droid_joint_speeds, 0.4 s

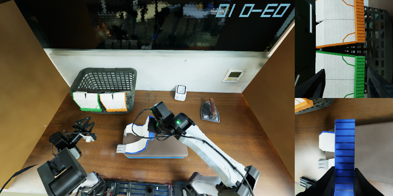R joints 40 76 79 -61 -2 48, 248 -32 253, 38 37 -85, -3 -91 -42, 27. L joints 45 83 23 52 73 96, 316 338 201, 89 -46 -3, -4 -1 -100, 58. Camera -63 -19 862, 65 2 -76, 1 -100 -2

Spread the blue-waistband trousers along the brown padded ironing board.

[-0.23, -0.17, -0.44, 0.09, 0.07, -0.31, 1.00, 0.00, 0.00, 0.00, 0.00, 0.00, 0.00, 0.45]
